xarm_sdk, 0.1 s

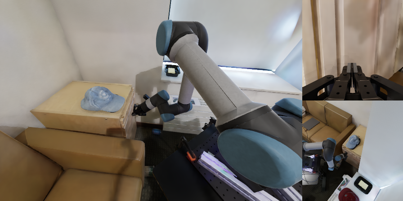R 581 194 -90, 44 57 -69, -41 -56 -72, 1. Camera 73 411 500, 62 -45 -64, -55 -83 5
arm.set_servo_cartesian([581.4, 194.1, -90.1, -134.0, -0.6, -36.6])
arm.set_gripper_position(13)

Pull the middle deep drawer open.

arm.set_servo_cartesian([564.4, 188.3, -103.9, -134.4, -2.1, -34.4])
arm.set_gripper_position(145)
